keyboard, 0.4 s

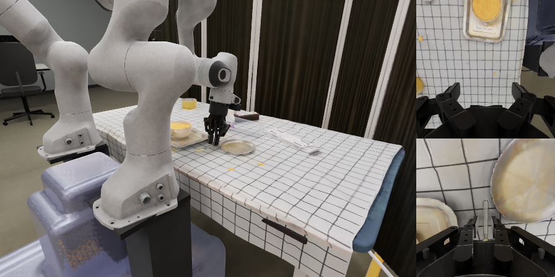R 21 370 895, -16 98 -14, 65 -1 -76, 24. L -286 87 1150, -1 100 0, -69 0 -73, 85. Camera 397, 0 38 93, 100 0 0

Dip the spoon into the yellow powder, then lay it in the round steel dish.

R> f2
